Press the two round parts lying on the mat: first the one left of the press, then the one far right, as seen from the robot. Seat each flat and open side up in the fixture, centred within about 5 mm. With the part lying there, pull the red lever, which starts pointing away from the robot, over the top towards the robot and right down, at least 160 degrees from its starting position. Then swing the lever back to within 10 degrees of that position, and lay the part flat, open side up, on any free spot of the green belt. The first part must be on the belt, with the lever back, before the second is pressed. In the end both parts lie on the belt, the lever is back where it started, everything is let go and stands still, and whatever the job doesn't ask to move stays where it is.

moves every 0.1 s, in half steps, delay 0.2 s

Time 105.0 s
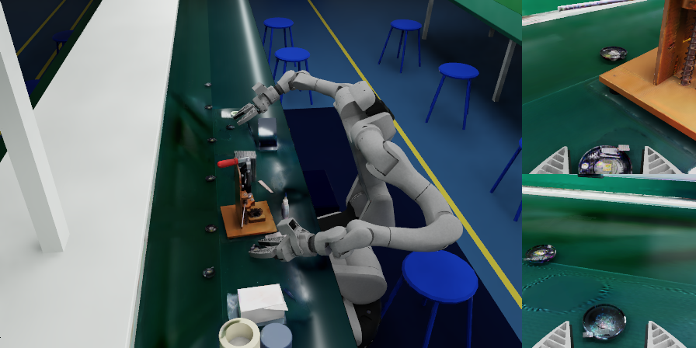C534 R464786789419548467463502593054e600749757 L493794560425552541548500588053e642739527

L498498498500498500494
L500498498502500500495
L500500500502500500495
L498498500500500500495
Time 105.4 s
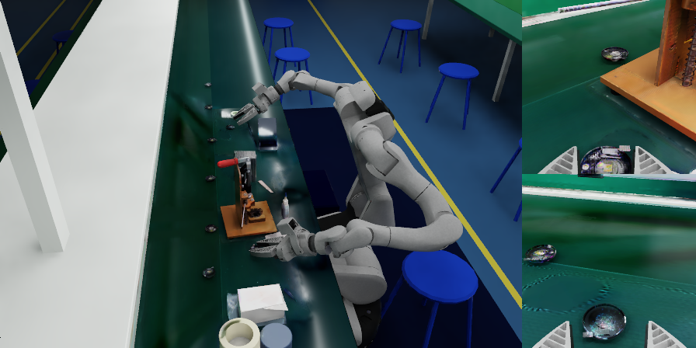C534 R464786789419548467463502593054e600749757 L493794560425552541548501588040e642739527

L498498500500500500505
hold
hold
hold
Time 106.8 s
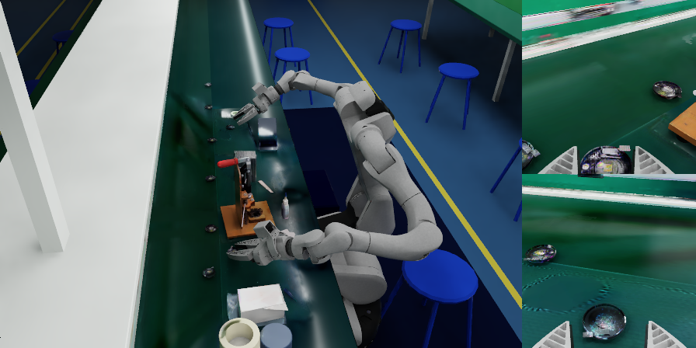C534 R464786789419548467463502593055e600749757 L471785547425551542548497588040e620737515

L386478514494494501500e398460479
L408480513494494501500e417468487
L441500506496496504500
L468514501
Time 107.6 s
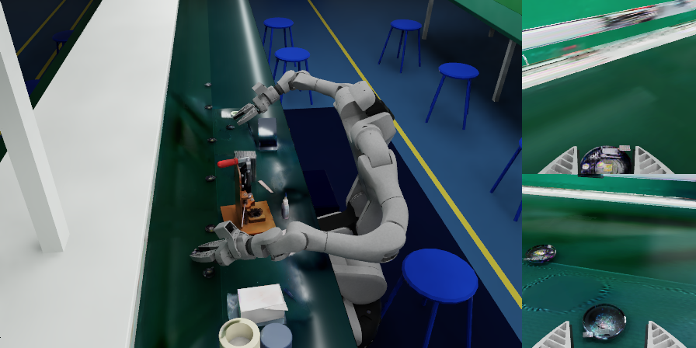C534 R464786789419548467463502593055e600749757 L443790549423552537543500590040e593732510

L500510500500500500517
L500504500500500500517
L500504500500500500512
L500504500
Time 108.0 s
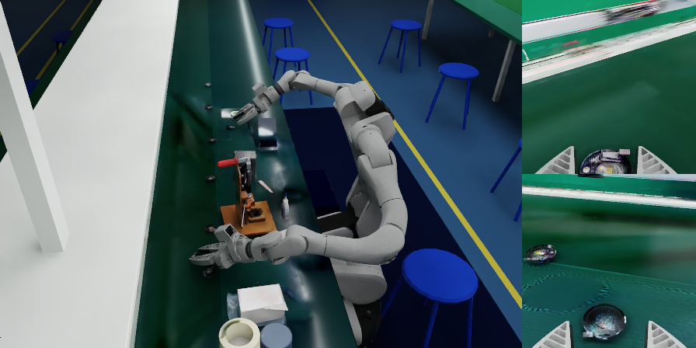C534 R465786789419548467463502593055e600749757 L442792549423551537543500590049e593735510

hold
hold
hold
hold
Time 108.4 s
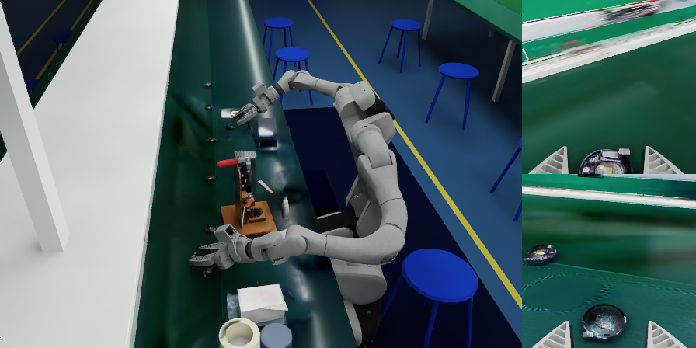C534 R465786789419548467463502593055e599749757 L442793549423551537543500590055e593735511

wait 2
R483506492 L506484497
R468512483 L513466493
R454514477 L538456486
R446508476 L559454478
R459504486 L554480485
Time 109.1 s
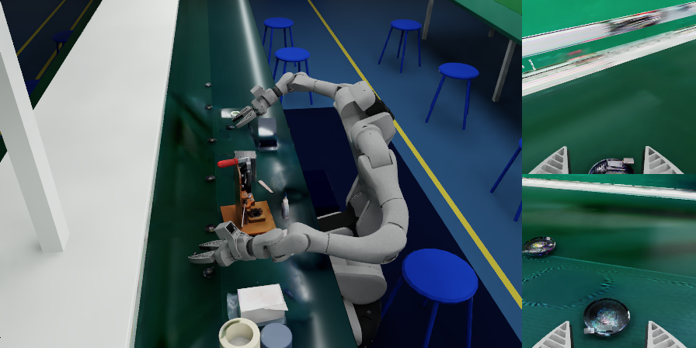C534 R462790788420549467463502593055e599750757 L443786547421550536543501590055e595734510

R500500500500500500500 L500500500500500500500
R500500500 L500500500500500500500
R510498503 L503484494
R508494505 L510502501
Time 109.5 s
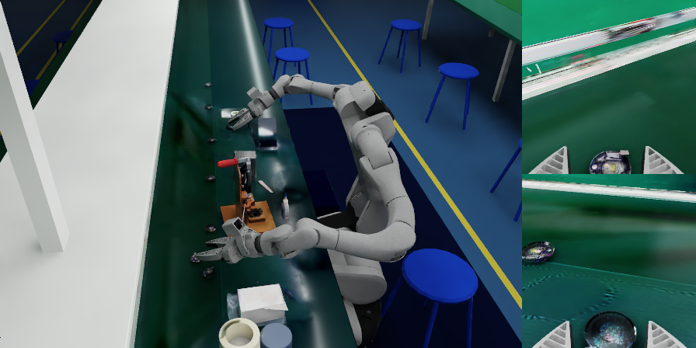C534 R459791785419549467463502593055e597750757 L449781544422550536543502590055e601732510

R504500502 L506508505
R502502500 L504504502
hold
hold
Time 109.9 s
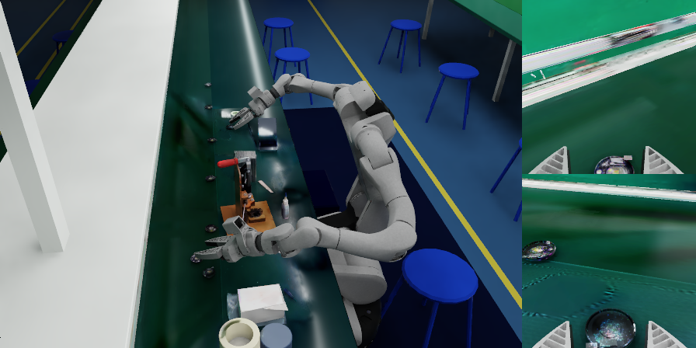C534 R460790786419549467463502593055e597750757 L449780544421550536543502590055e601731510

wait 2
R494498499500500502500
R488494499499500506500
R482494496
R476490498
R476490496
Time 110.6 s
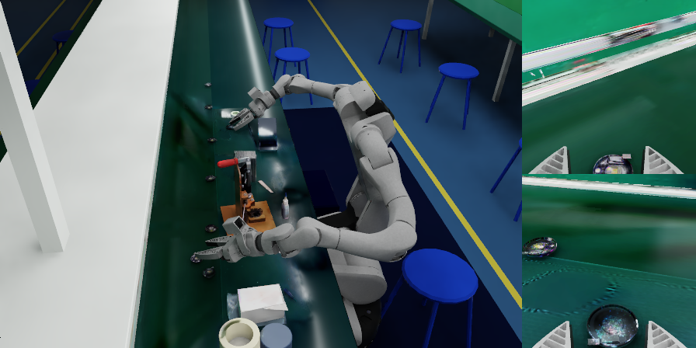C534 R460791786420549467462502593055e597750757 L449780544422550536543502590055e601731510

R478492496
R482494496
R486496497
R488496497
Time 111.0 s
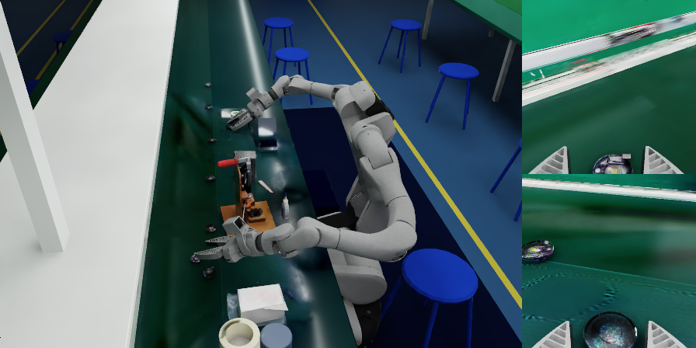C534 R457792785419548467463501593055e596751757 L449780544422550536543502590055e601731510

R490498499
R500500500500500500500
hold
hold
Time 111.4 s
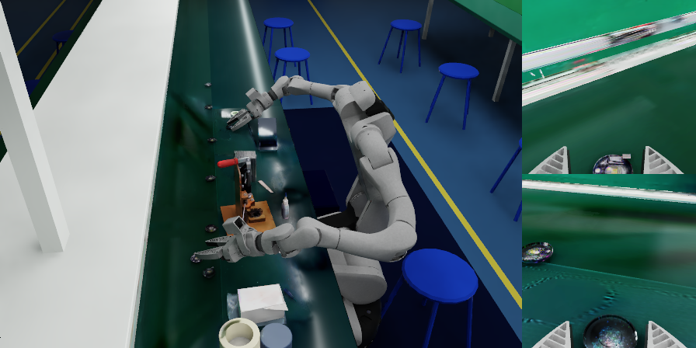C534 R457791785419548467462501593055e596751757 L449780544422550536543502590055e601731510

hold
hold
R498496500
R496494500
R494494497
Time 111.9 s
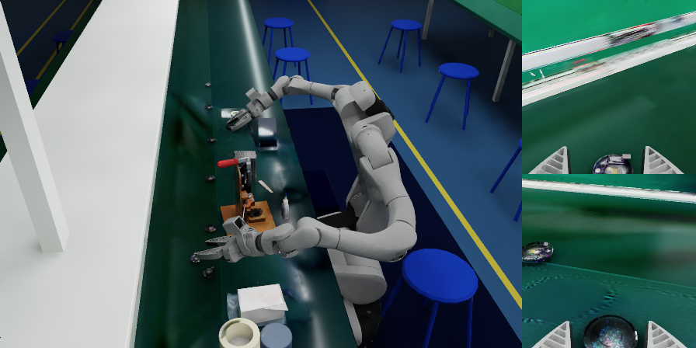C534 R457791785419548467463501593055e595751757 L449780544422550536543502590055e601731510

R492494497
R492494497
R490496499
R492498499500500502496
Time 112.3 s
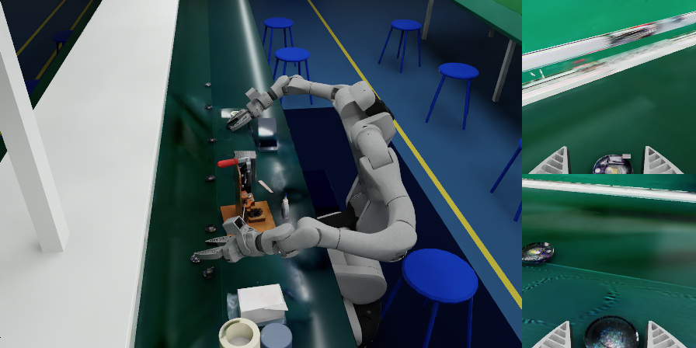C534 R457791785419549467462501593055e595751757 L449780544422550536543502590055e601731510

R492496499
R492496499500500502481
R494498499500500502484
R494498499500500502493
R494498501
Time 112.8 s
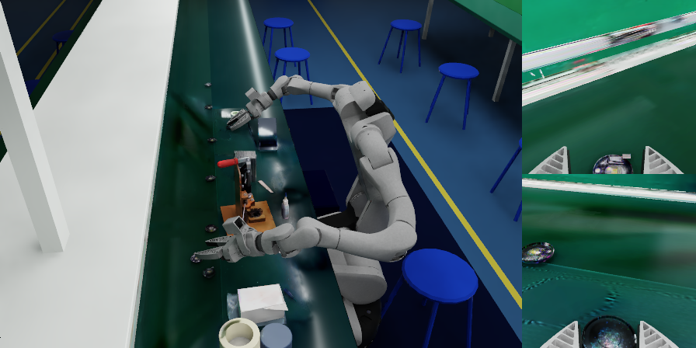C534 R456791784419548466462501593041e595751757 L449780544422550536543502590055e601731510

R494498501
R494498501
R494498501500502500506
R494498501
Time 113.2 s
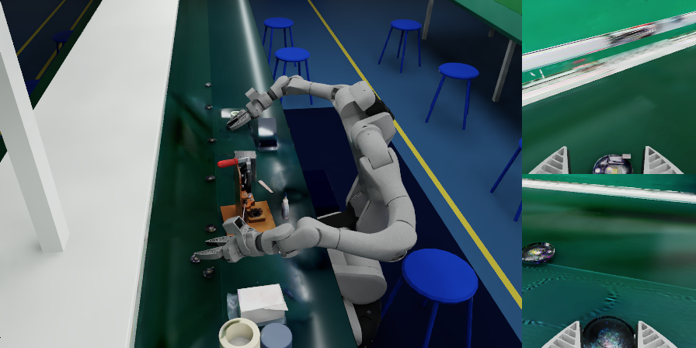C534 R456791784419548466462501592039e595751757 L449780544422550536543502590055e601731510

R494498501
R496498500
R496498500
R496498502
R496498502
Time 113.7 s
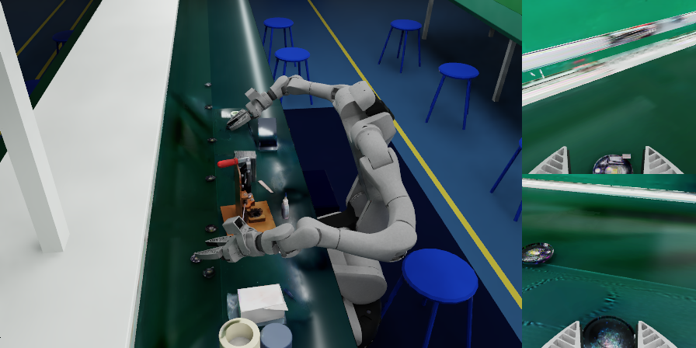C534 R456791784419549467462501593039e595751757 L449780544422550536543502590055e601731510

R496498502
R496478500
R496458500
R506432462494496501500
R518422427488494499500
R529422396483492494500
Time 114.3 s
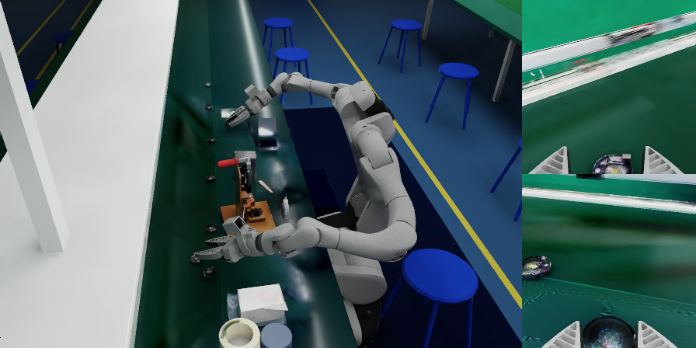C534 R455785784418548467463501593039e595750758 L449780544422550536543502590055e601731510

R535424379481490494500
R542434370480488496500
R548440368482488500500
R554450367483486504500
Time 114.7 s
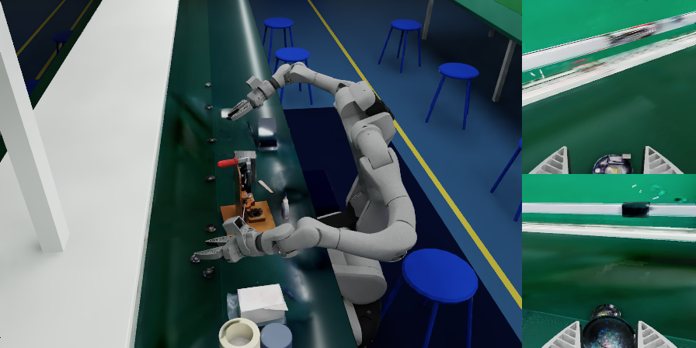C534 R460767763421544457457512590039e600747758 L449780544422550536543502590055e601731510

R560456363483482506500e553514477
R564464364485482509500e557516472
R566470366487482509500
R568472362485480512500
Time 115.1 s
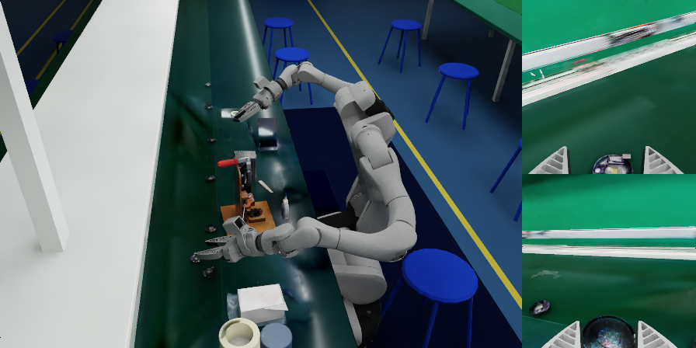C534 R470756735426535443447521582039e609751754 L449780544422550536543502590055e601731510

R568472364486480515500
R571476360486478515500
R571480358486478515500
R565484358489480513500
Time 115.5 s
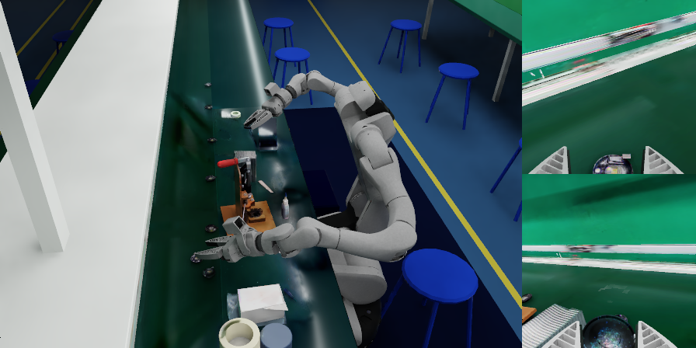C534 R483751707432524431434523572039e619757745 L449780544422550536543502590055e601731510

R561490359493480513500
R553500359499480512500
R547504356503478510500
R532514361509480507500
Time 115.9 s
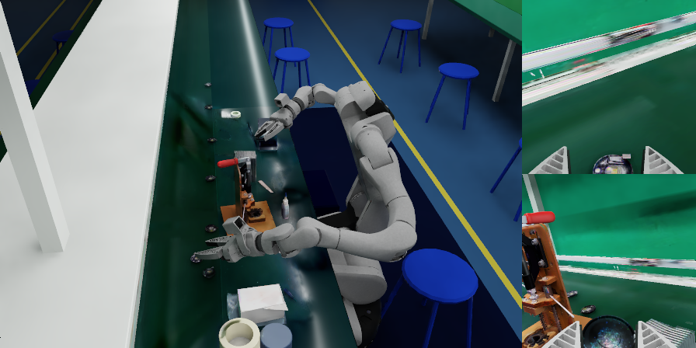C534 R496749678442513420422520560039e627762735 L449780544422550536543502590055e601731510

R522522364514482505500
R511530372518482504500e438502552
R500532381522482504500e398504570
R492536399524484502500
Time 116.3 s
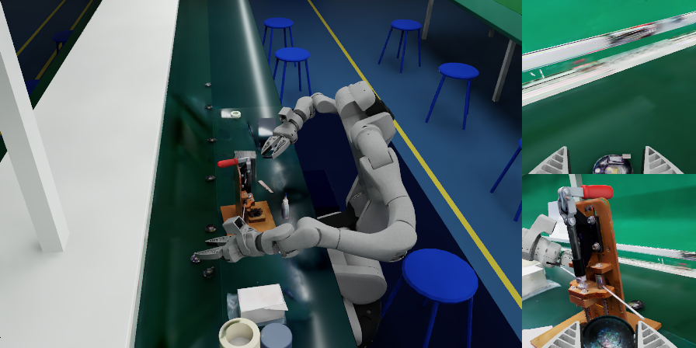C534 R502754649452517414415515551039e624763734 L449780544422550536543502590055e601731510

R489532412524486500500
R483528426522490502500
R481524434522490504500
R480520442520492504500e351462539
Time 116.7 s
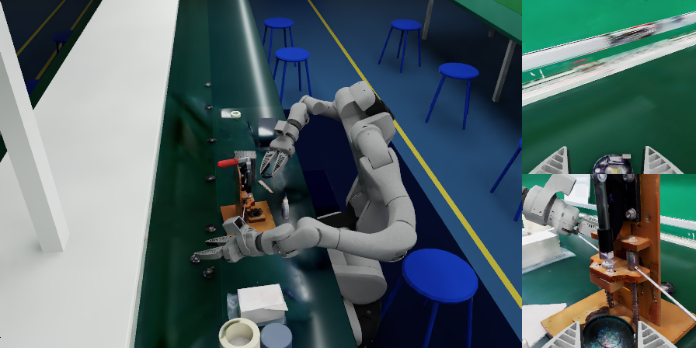C534 R501763629460531414411510545039e601764746 L449780544422550536543502590055e601731510

R475516451519494506500e358446536
R474512455516494506500
R468506457511496507500
R462502458507498507500
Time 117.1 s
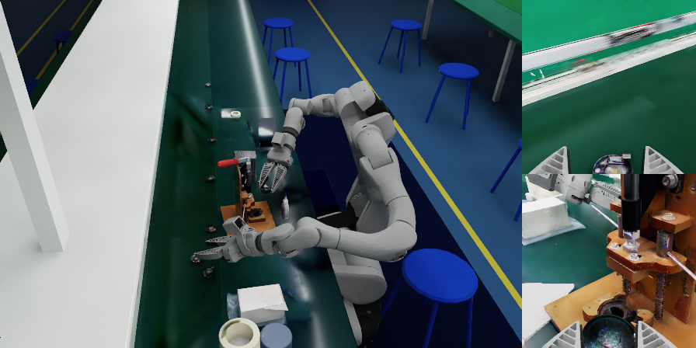C534 R500771617466543416409506540039e574760751 L449780544422550536543502590055e601731510

R462496458505498509500
R462500456503498508500
R463504452499500506500
R466502458
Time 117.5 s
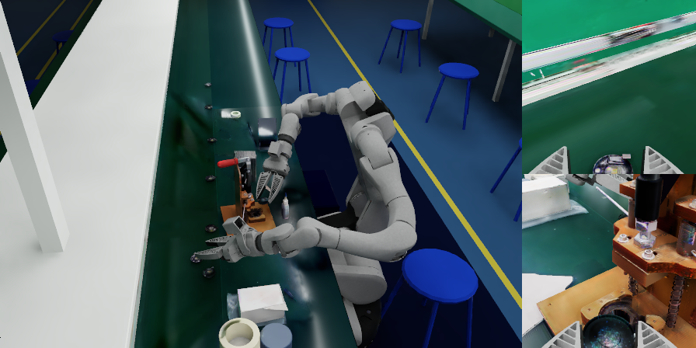C534 R497777608468548418408503538039e557759748 L449780544422550536543502590055e601731510

R475500467
R484496482
R489492493
R492494499
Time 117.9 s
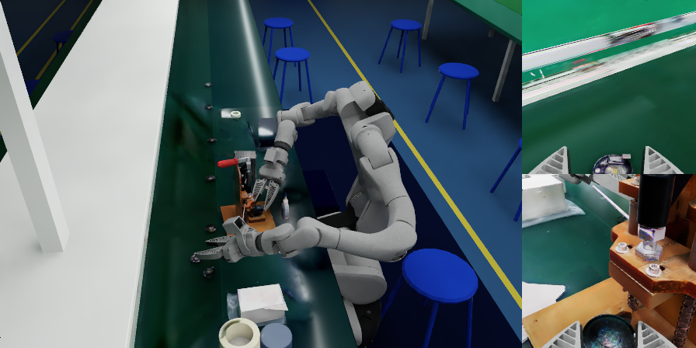C534 R493780601467547418408502538039e552765740 L449780544422550536543502590055e601731510

R492494501
R494494499
R494494499
R496496500
hold
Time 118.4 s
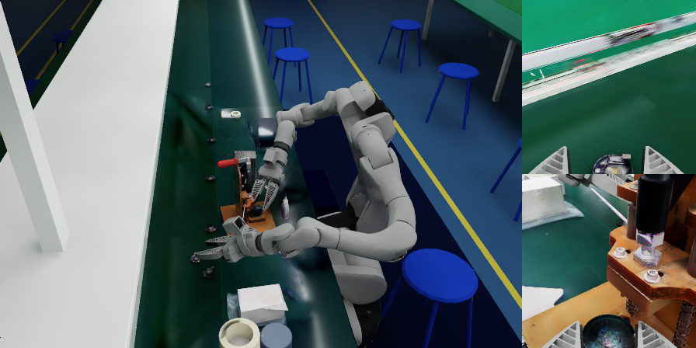C534 R492779601467547418408502539039e551766739 L449780544422550536543502590055e601731510

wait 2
R498504498
R498508496
R498506496
R498506496
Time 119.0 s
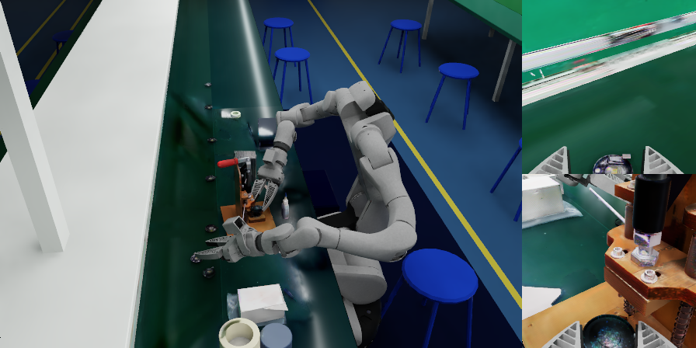C534 R491780601466547419408501539039e551766739 L449780544422550536543502590055e601731510

R500508496
R502508496
R504506498500500498518
R504504498500500498518
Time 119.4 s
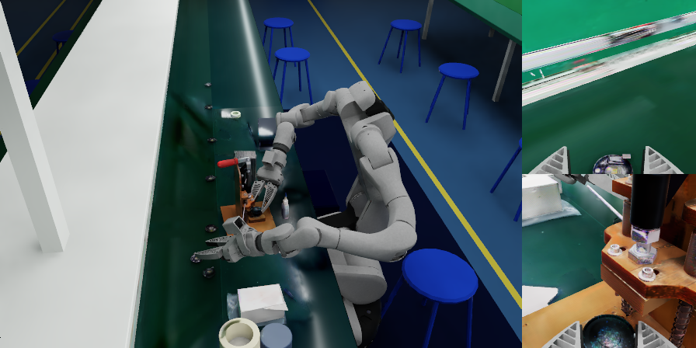C534 R490780600466547418408501539039e551766739 L449780544422550536543502590055e601731510

R506504501500500498512
R504504500
R504504500
R504504500
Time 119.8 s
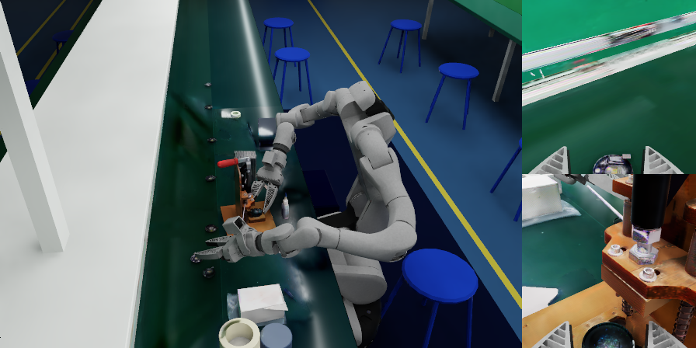C534 R491780600466547418408501539055e551766738 L449780544422550536543502590055e601731510

R504504500
R504504500
R502504500
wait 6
R503488506 L506500501
R507474513 L512500501
R515464532 L526504501500504500500
R521462548500500500500 L538508500
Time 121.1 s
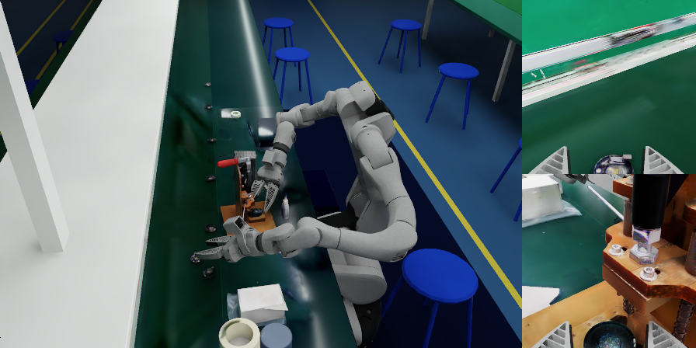C534 R491779601467547418408502539055e551765739 L450779544421550536543502590055e602731510

R530464545497500490500 L554510502502506498500
R532466538494500481500 L566512503502508498500
R526462525491502475500 L576514500502508498500
R522464516489504469500e501486510 L584514501502508498500
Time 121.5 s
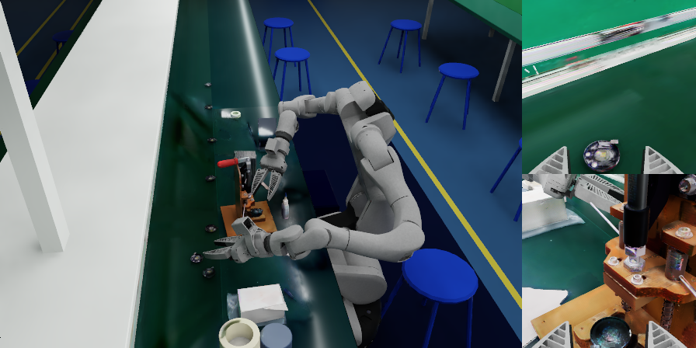C534 R495771609468547418408506539055e553758747 L458779543423550539546501589055e609733511

R509454509485504466500e490490501 L586516505502508498500
R505452507484504462500 L586514509504508498500
R496444504480504460500 L584510521502508498500
R482434502478506460500 L581506530502508498500
